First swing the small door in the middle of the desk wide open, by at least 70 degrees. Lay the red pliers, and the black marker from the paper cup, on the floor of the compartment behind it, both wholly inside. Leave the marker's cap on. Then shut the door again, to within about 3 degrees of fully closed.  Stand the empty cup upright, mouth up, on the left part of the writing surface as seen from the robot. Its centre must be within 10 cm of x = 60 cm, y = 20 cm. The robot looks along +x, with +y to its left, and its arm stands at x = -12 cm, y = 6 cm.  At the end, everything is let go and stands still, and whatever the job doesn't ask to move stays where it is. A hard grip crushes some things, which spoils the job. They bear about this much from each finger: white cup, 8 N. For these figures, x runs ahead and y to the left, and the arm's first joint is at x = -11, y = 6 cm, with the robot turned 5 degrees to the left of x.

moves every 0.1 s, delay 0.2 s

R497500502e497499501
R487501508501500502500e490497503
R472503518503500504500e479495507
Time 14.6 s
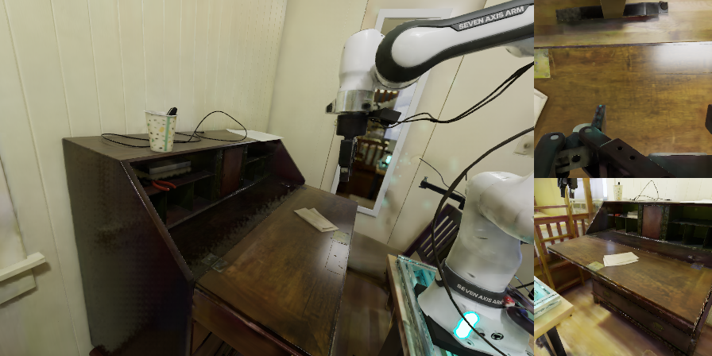C519 R560540386514598488454496411088e658448347

R453506531504500507500e464492513
R436509545506500509500e448491520
R421513557507500511500e434491527
R409519568508499512500e422494534
R400526577510499513500e413500541
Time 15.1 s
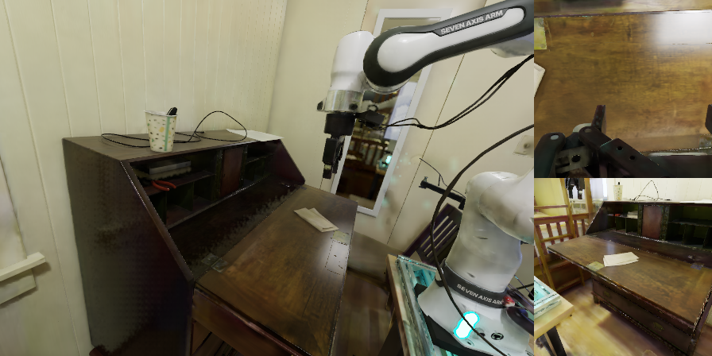C519 R545542395502600494454495412088e649447351

R394533584510499514500e407508548
R422527562507498510500e429509538
R421532565508498510500e429517542
R418535572509498513500e429525547
R409541583511499517500e426536554
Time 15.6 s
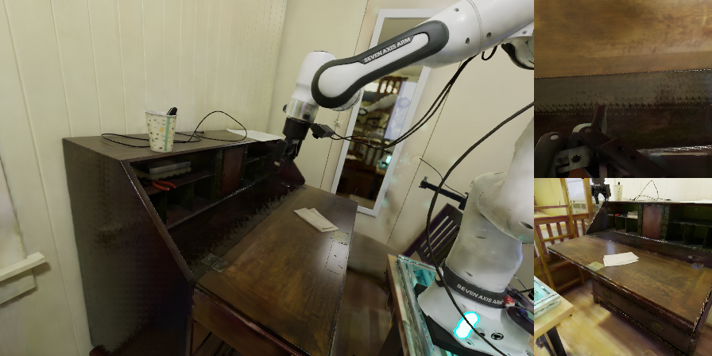C519 R514553419485599504454497412088e623449364

R410552590511499518500e424547562
R434543567508499512500e443539549
R439546566508499512500e447546550
R442545566509500514500e452552549
R443547571510500517500e455559551
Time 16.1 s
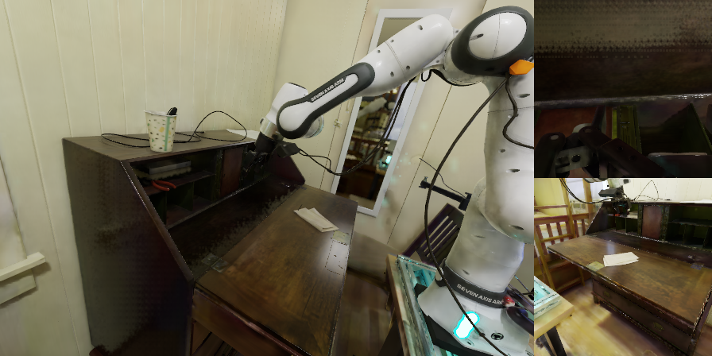C519 R488569445467593516453498412088e601460380

R451553572511501517500e459565552
R460555567510502516500e465568549
R468550559509502514500e472565544
R475541549508501512500e479558536
R480528539507501510500e486547527
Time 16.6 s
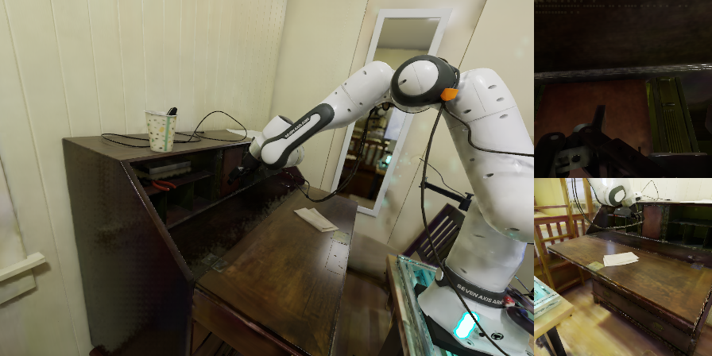C519 R475588467451583528450499413088e588478395

R484516528505500508500e491533519
R487505517504499505500e495520511
R489498510503499503500
R491494506502499502500
R493494504
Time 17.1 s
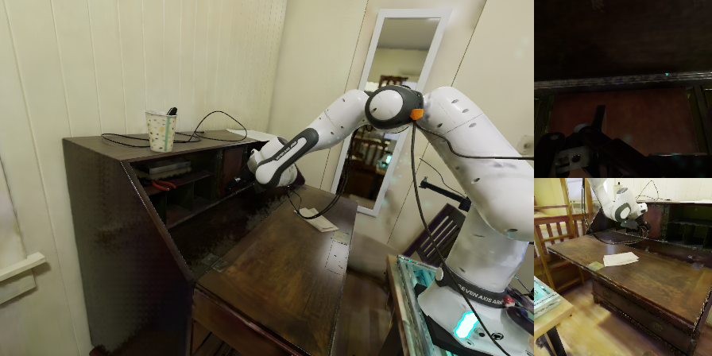C519 R471598476445577533448500414088e584490402

R494495503
R495497502
R496498502
R497499502
R499500502
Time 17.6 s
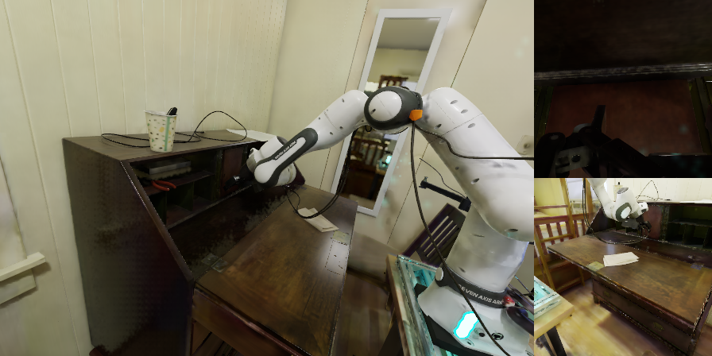C519 R470596477444576533449500414088e583491403

hold
hold
hold
hold
hold
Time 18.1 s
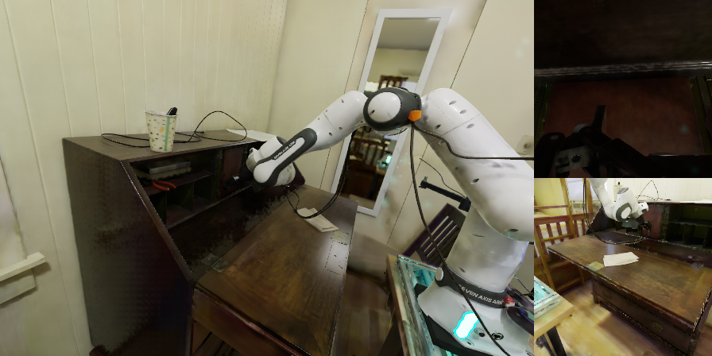C519 R469596477444576533449500414088e583492403

R498495500501500502500
R496491501502500504500
R494489501502500505500
R494489501502500504500
R495489501502500504500
R495489501503500504500
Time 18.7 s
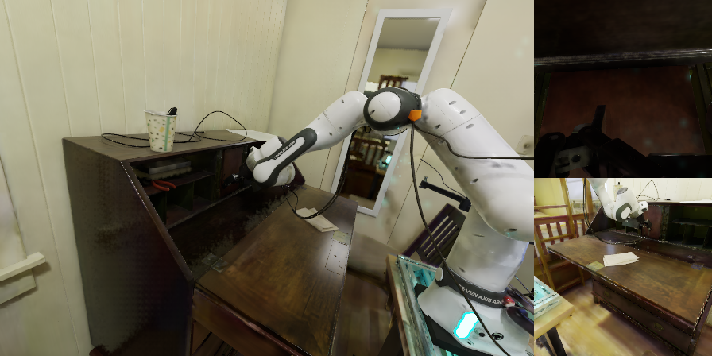C519 R468593478441572535449500414088e583492403

R495490501502500504500
R496491501502500503500
R497492501502500503500
R497492501502499503500
R495489502502500504500
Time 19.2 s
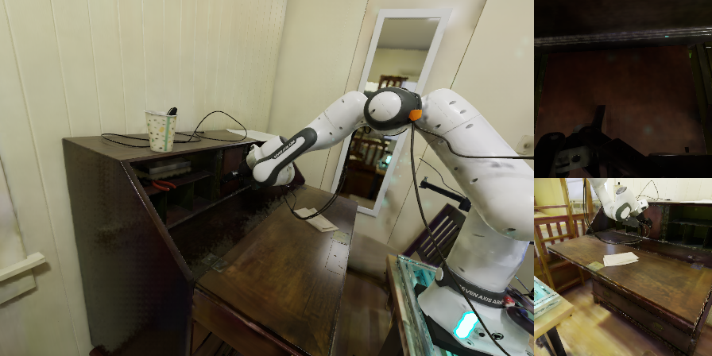C519 R466590479437569537449500414088e584492404

R494487502503500504500
R495487504502500504500
R496487506502500504500
R497487508502501503500
R498487510502501503500
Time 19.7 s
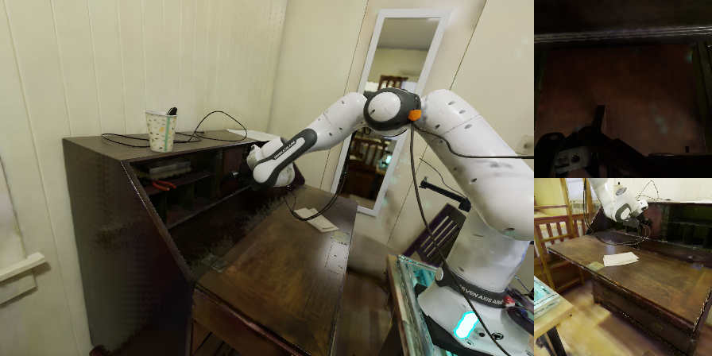C519 R466589479436567537450500414088e584492404

R499488511502501503500
R500488513502501503500
R501488514501501503500
R501491513
R504492515
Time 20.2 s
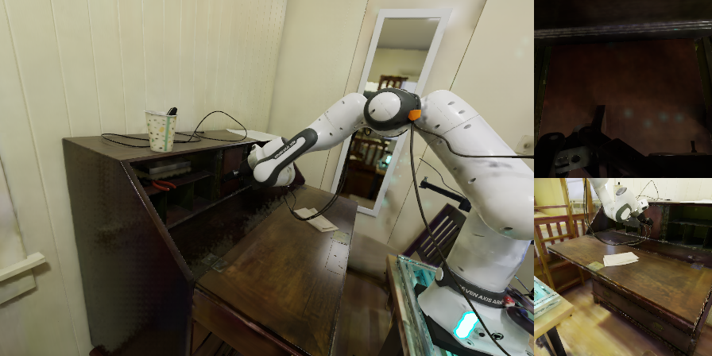C519 R466588480435566538449500414088e585493405

R506492517
R511492517
R517492516
R526492513
R535492511
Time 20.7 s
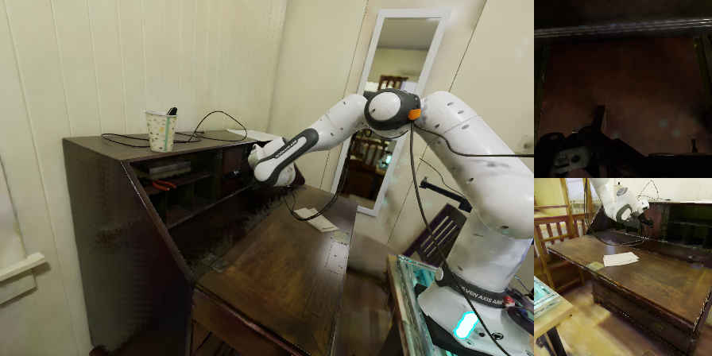C519 R466588480434566536450498413088e586493407

R546492509503502499500
R555492509502502498500
R563492509502504497500
R569492510501505497500
R564492503501507497500
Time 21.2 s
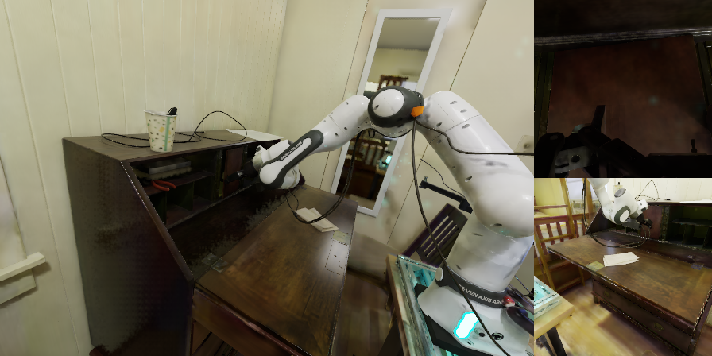C519 R471588478432564536451498413088e590490409

R558492496501508496500
R540492487500509496500
R523492477499509496500
R501492477499508497500
R484492478499507498500
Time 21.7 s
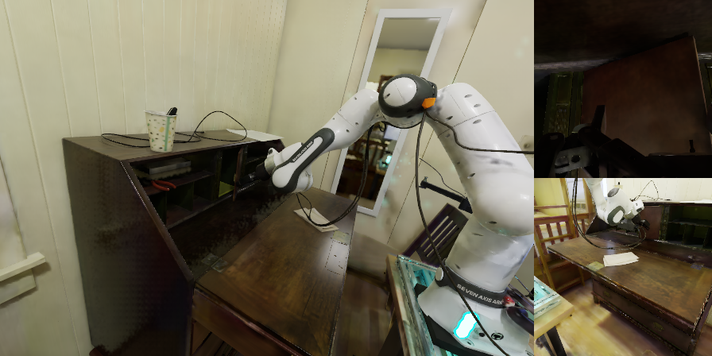C519 R484588476436565541445499416088e592483405

R477493492499506498500
R474494506499506498500
R484496519499506498500
R494499526499506498500
R511502522499504498500
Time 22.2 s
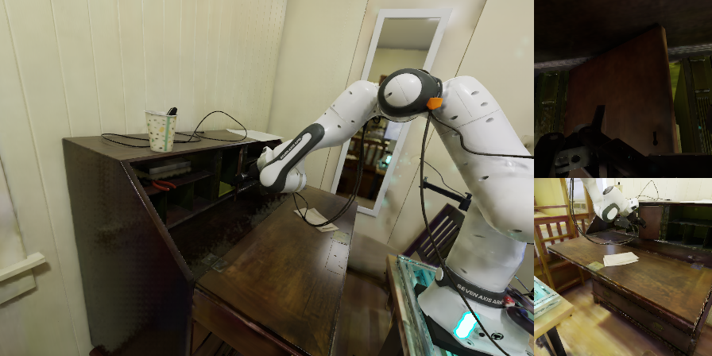C519 R477586472440566546439500421088e584482396

R524503516499503498500
R531503511498501498500
R536501507497500497500
R544499508497499497500
R552496511497499497500
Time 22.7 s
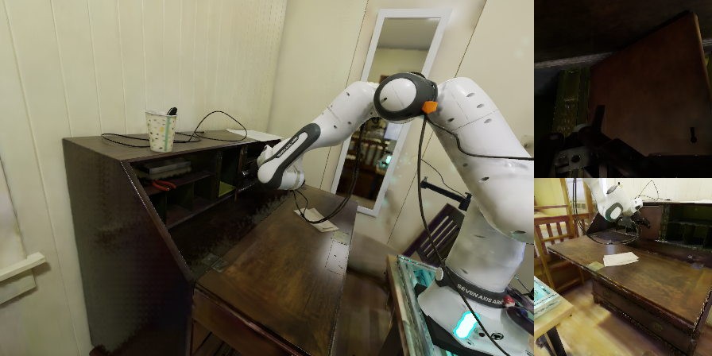C519 R481587479442566548436500423088e585483397

R556494513497499497500
R559493518498499497500
R549492517498500497500
R544492519499499497500
R536492517499499498500
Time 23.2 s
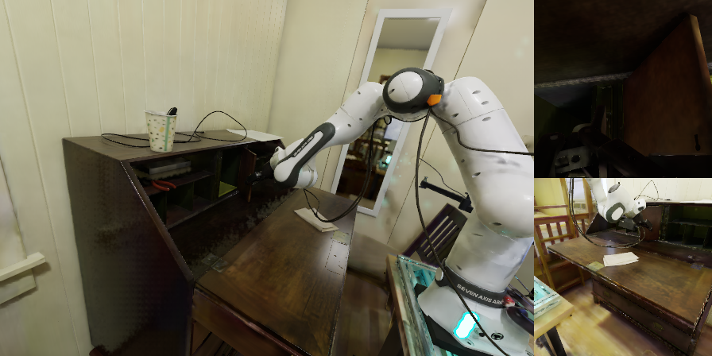C519 R497588485443569545438500422088e596479405

R530492514498498498500
R522493508498498498500
R519496503497497497500
R516499499497497496500
R514500498497497496500
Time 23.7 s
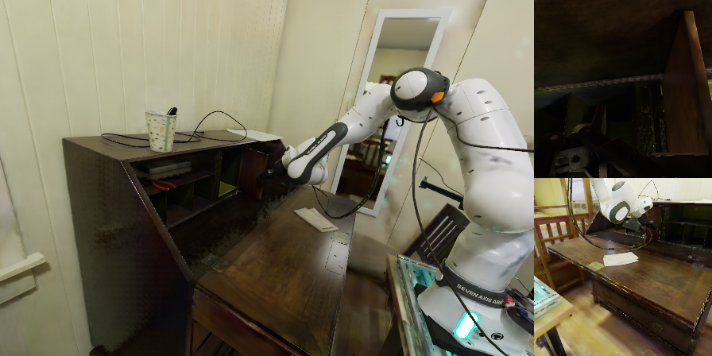C519 R506586493443569545438500422088e605478411

R514501498497497496500
R513501498497497496500
R513501498497497496500
R512501499498496496500
R512502499498496495500
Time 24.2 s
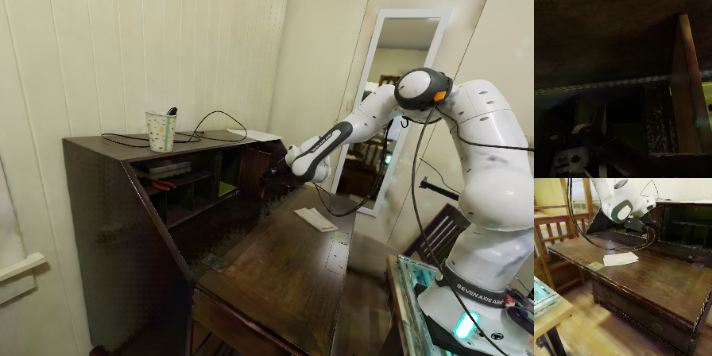C519 R510586496443570543439499421088e609477413

R510502498498496496500
R508503496497497496500
R505503495498498497500
R503503494498498497500
R502503493498498497500
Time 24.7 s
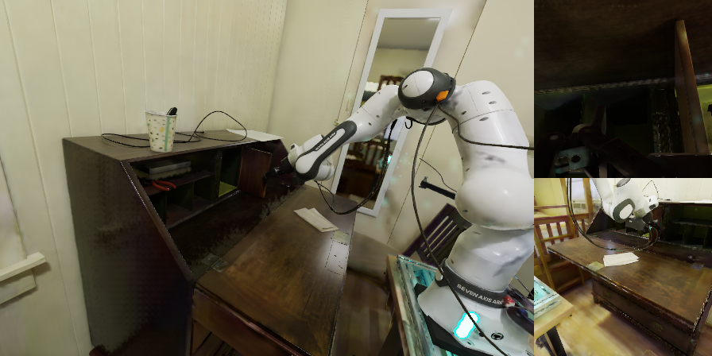C519 R512585497443571542441500420088e612477414

R502503494498498497500
R503502495498499497500
R503500497
R503498499
R502497499
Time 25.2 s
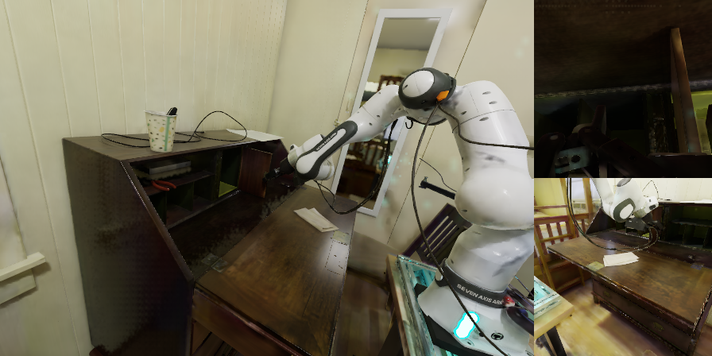C519 R512587496444573539443500418088e613477414

R502497500
R502498500
R502500499
R502501499
R502502499
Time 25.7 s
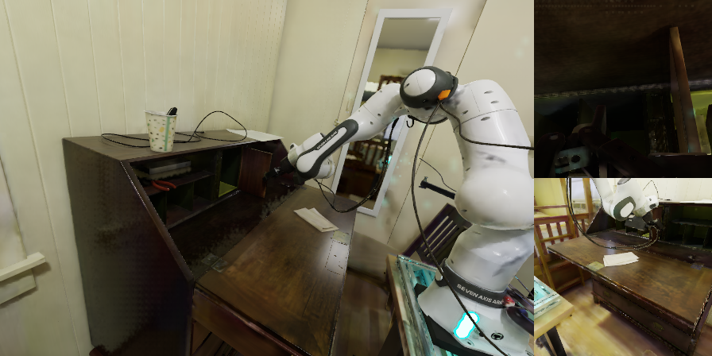C519 R512586496445573539442500419088e613476414

R501502498
R500501498
R500501498
hold
hold
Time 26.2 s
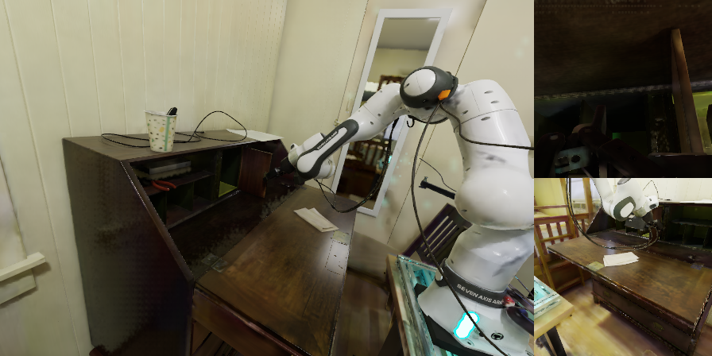C519 R513586496445574539442500419088e613476414

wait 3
R503497490
R507495479
R502491467501499501500
R496486458
R491484454501498501500
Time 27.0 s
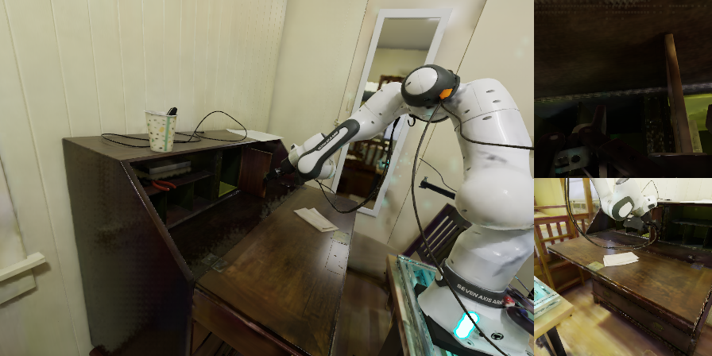C519 R513586492445574539442500418088e613474411

R492486464
R489486466
R486487468501499501500
R481487464
R484490472
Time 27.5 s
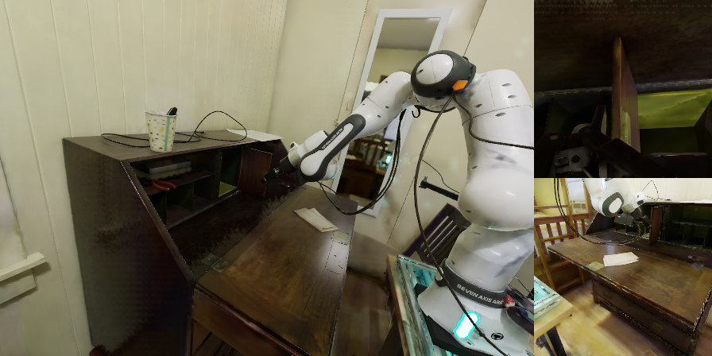C519 R509581477444574537445500417088e610468404

R481490472501499502500
R477490473
R473490470501498502500
R477493476
R475493475501498502500
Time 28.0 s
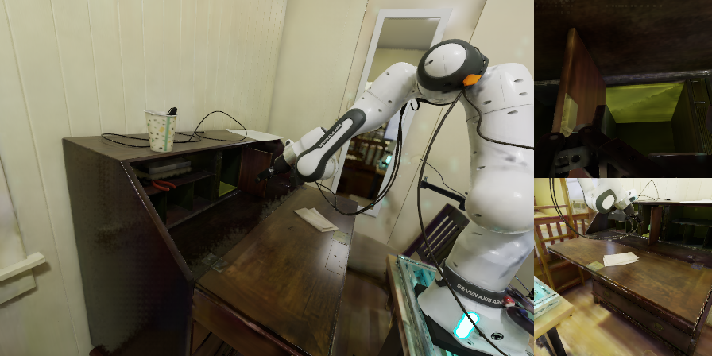C519 R501578465442573536447500415088e606465396

R474493475
R470493472502499502500
R474494477502499502500
R471493476502498502500
R470493478502497502500
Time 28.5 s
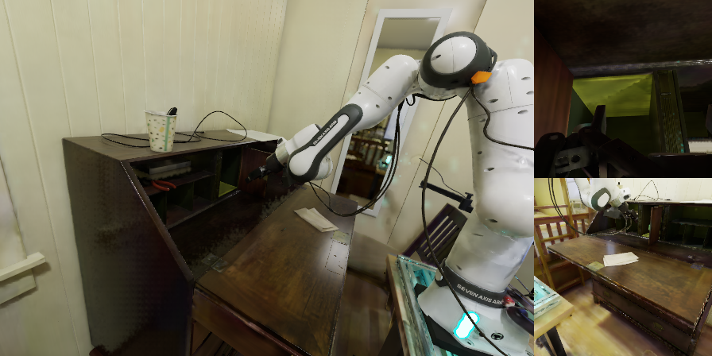C519 R491575454440572535449499414088e601464390

R466493476502497502500
R471495482502498502500
R468495480502497501500
R466495478503497501500
R463495475503496501500
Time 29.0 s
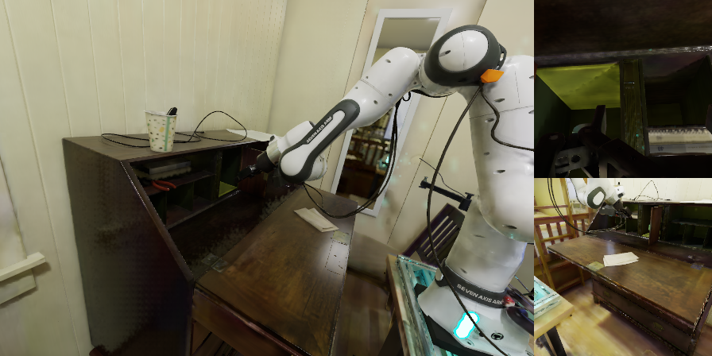C519 R482572444437570534451498413088e596463383

R468498479503497501500
R467499478502496500500
R466501478503496500500
R461501475503496500500
R467504480502496499500
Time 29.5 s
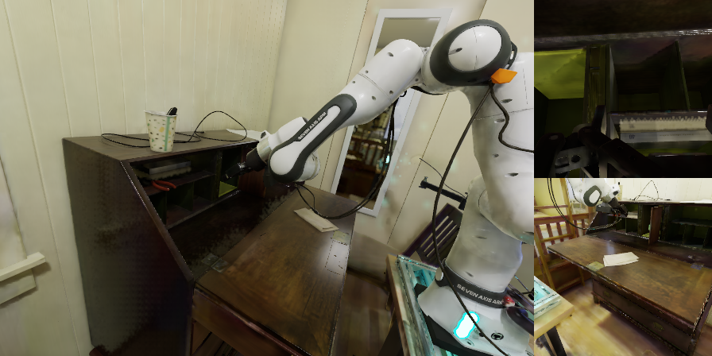C519 R473567434434568533453498412088e592464376

R464506478502496499500
R462506478502496499500
R459505475503496499500
R464507479503496499500
R462507477503496499500
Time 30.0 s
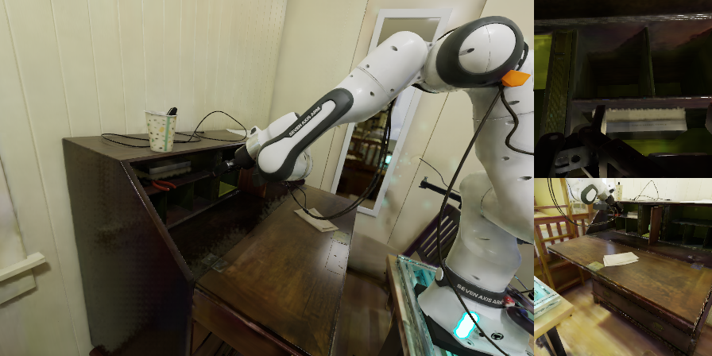C519 R463564424433566532455497411088e588465368

R461507476503496499500
R459507475503496499500
R463508478503496499500
R465509479503496499500
R469510483502496499500
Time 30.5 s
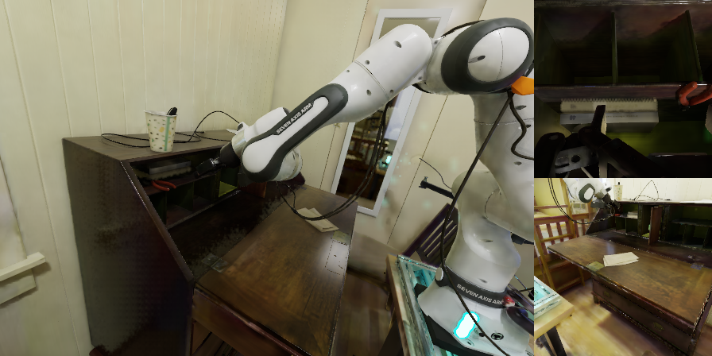C519 R453561413431565531457498410088e584467361

R472510486502497499500
R474510488502498499500
R477511489
R478512489
R480513490501498499500
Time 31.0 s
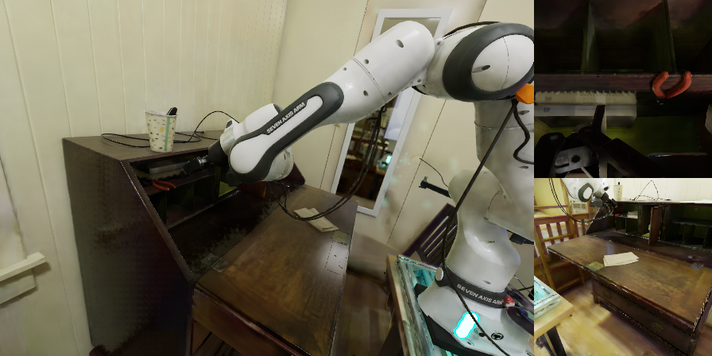C519 R447560408430564530459499409088e581470356

R481513491e486516496
R482513492
R482513492
R484513493502497499500
R485513494502497499500
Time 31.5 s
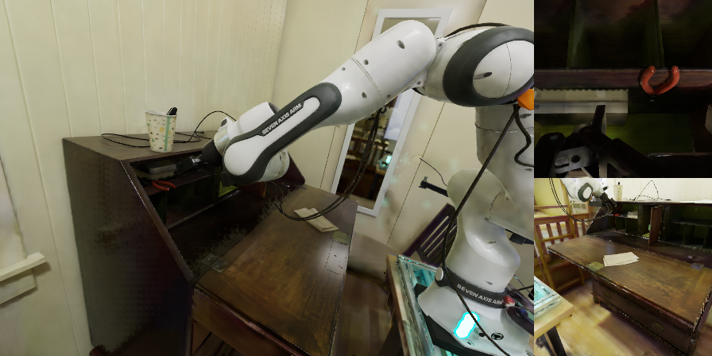C519 R444559405429564530459498409088e580471353

R487514496502497498500
R488514497502498499500
R489514497
R489514497
R490513497
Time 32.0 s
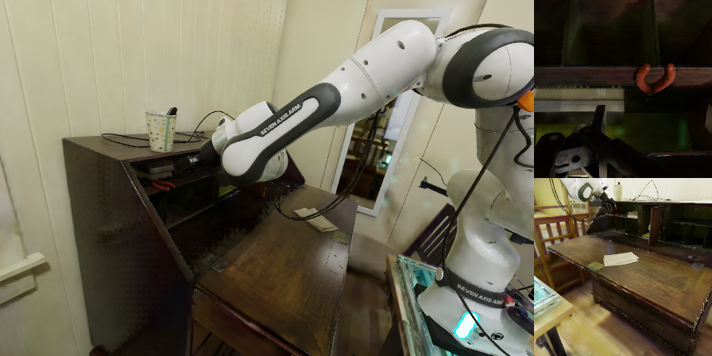C519 R442559405429564530460499408088e579473352

R492510498
R495505498
R498500500
R500497501
R502496501
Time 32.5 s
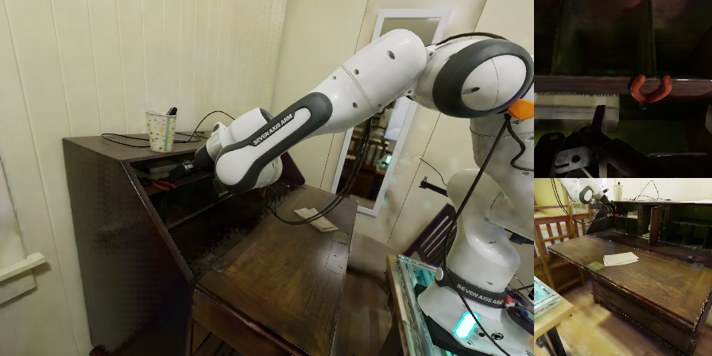C519 R440563403429564530461500408088e576475352

R502497501
R503498500
R503499499
R503498498
R503498498
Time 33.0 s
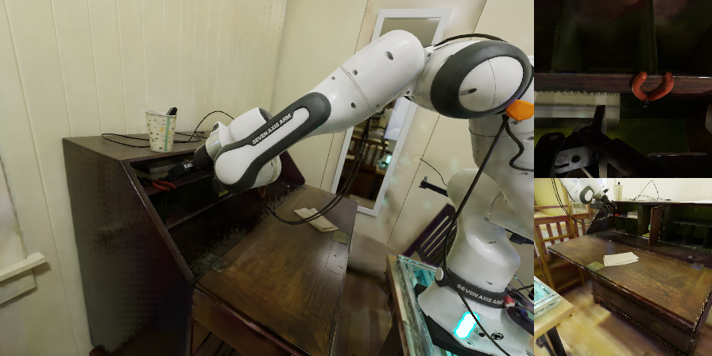C519 R439563404429564530461500408088e576476352

R503498499
R503499499
R503500499
R504501499
R504502500
R503501500
R502501500
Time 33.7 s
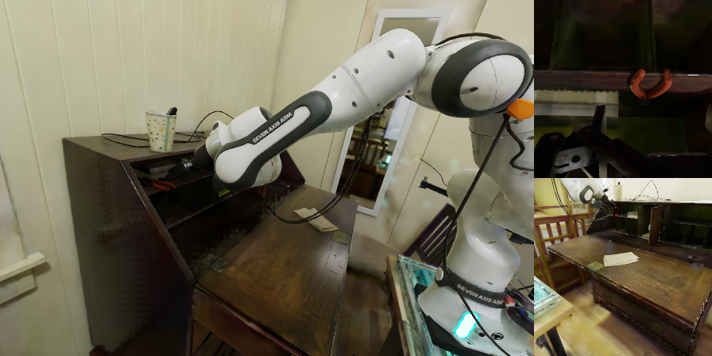C519 R439562404429564530462500408088e576475352

hold
hold
hold
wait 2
R487506503501499503484
R475512506502498506484
